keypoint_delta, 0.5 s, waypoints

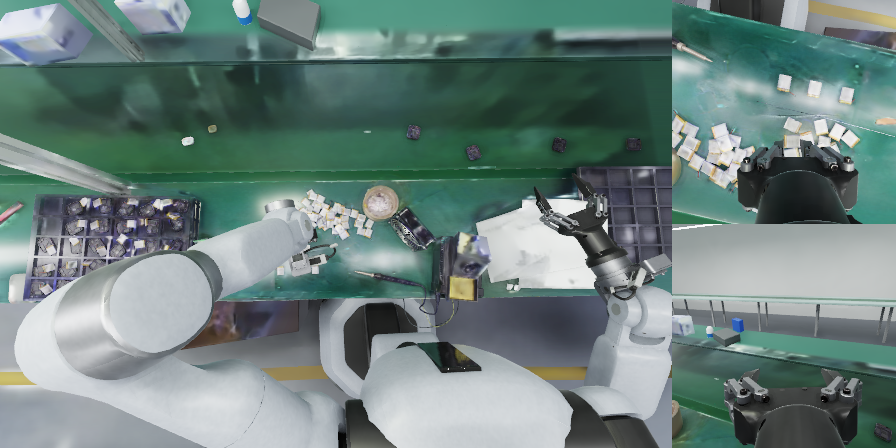R 479 679 166, -32 25 91, 94 0 33, 90. L -93 898 51, 0 100 0, -97 0 -25, 24. Camera 931, 0 99 11, 100 0 0

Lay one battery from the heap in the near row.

L468495429523501484477501516
